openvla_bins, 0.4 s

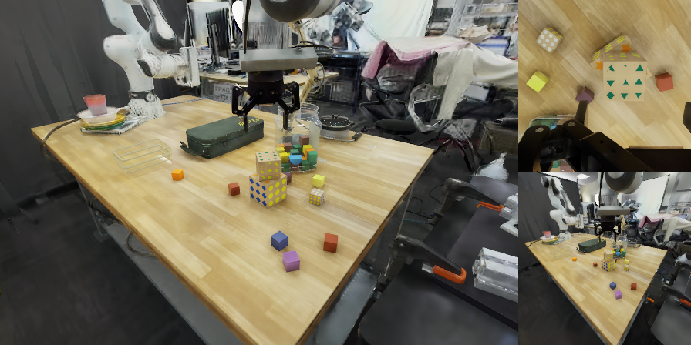R 15 -99 597, 2 86 50, -99 8 -10, 87. Camera 394, -3 -87 -49

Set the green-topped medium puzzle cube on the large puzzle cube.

128 128 128 128 127 127 254
